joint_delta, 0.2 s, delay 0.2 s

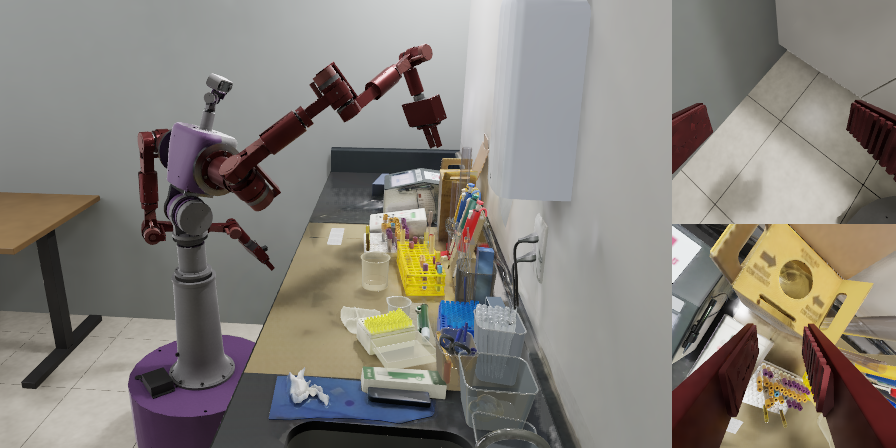R joints 56 68 -25 -40 100 101 14, 706 -497 329, 25 -27 -93, -11 -96 25, 28. L joints 75 89 -77 -84 10 47 -15, 514 405 -398, 58 1 -81, -2 -100 -2, 92. Base. Head -42 33. Camera -699 -1939 762, 53 77 -34, 82 -57 0

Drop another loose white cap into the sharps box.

R510499502491505505505498 B500500500
